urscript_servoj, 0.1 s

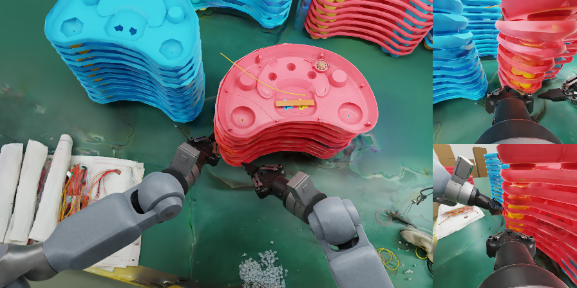R joints -42 58 -6 102 20 -37 -29, 491 29 116, 40 71 -57, 86 -50 -2, 0. L joints 41 -50 15 -108 -59 32 -34, 563 108 105, 78 -23 -58, -30 -95 -2, 0. Camera 183 19 1139, 32 8 -94, 25 -97 0
servoj([-0.7308, 1.0174, -0.1040, 1.7807, 0.3496, -0.6535, -0.5031]) # right
rq_move(255) # right
servoj([0.7183, -0.8685, 0.2610, -1.8857, -1.0233, 0.5591, -0.5906]) # left
rq_move(255) # left

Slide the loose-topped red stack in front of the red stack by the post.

servoj([-0.6996, 1.0247, -0.1061, 1.7519, 0.3762, -0.6628, -0.4446]) # right
servoj([0.6163, -0.8844, 0.3211, -1.8175, -1.0428, 0.5462, -0.5181]) # left
